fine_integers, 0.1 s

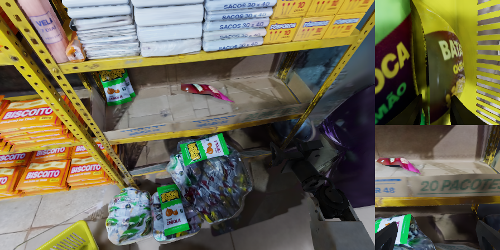R 495 -273 638, 97 17 -17, 18 -98 0, 84. L 115 541 58, 45 -32 -84, 47 -71 52, 29. Base. Camera 164 59 1182, 60 0 -80, 0 -100 0
49452,-27346,63801,-23133,-2051,-19435,8432,11496,54147,5765,25020,8233,4661,2899,0,0,0

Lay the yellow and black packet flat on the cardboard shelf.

49452,-27347,63799,-23125,-2071,-19421,8386,11675,54151,5719,25054,8152,4658,2199,0,1,-5
